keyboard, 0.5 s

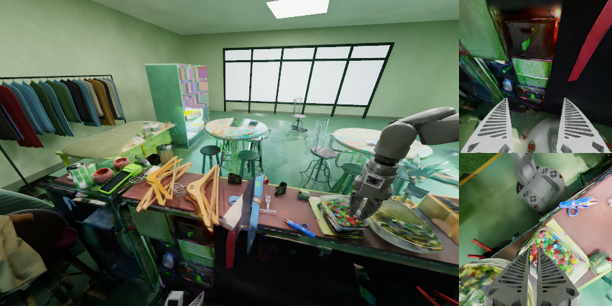R 488 494 432, 1 100 0, -65 0 76, 18. L -178 828 318, 0 65 76, 100 1 -1, 119. Base. Camera 597, 0 46 89, 100 0 0

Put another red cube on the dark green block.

R> f12 s1 z2
